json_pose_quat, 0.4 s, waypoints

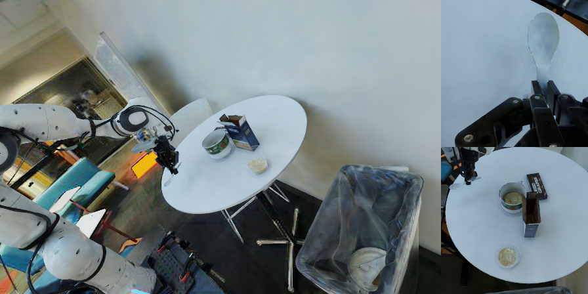R 411 86 66, -32 -19 -93, -43 90 -4, 11. Camera 239 -762 519, 39 77 -50, 60 -63 -50
{"arm": {"position": [0.411, 0.086, 0.066], "rotation": [0.178, 0.215, -0.958, 0.059], "gripper": 0.011}}

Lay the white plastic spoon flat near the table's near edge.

{"arm": {"position": [0.404, 0.094, 0.034], "rotation": [0.192, 0.223, -0.954, 0.060], "gripper": 0.000}}
